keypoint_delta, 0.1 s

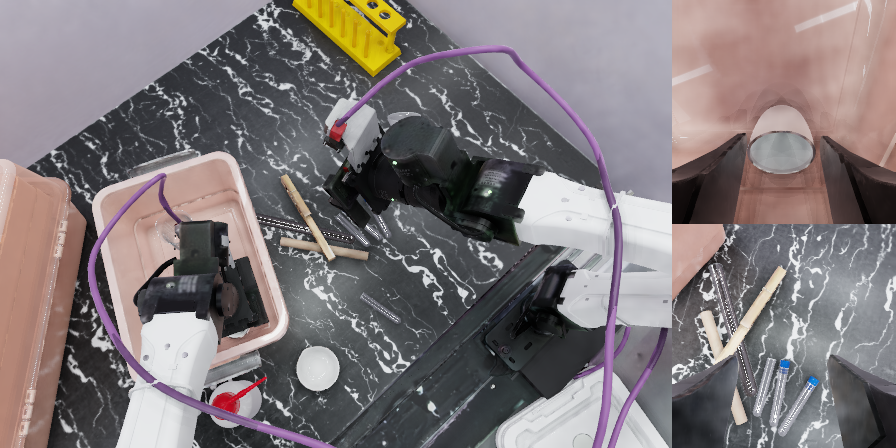R 17 635 270, -71 56 42, 51 -1 86, 67. L -152 737 74, -6 99 15, 94 1 34, 57. Camera 776, 0 95 30, 100 -1 0

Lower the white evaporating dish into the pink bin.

R495490466506509490493507487 L500500500504500502496500499
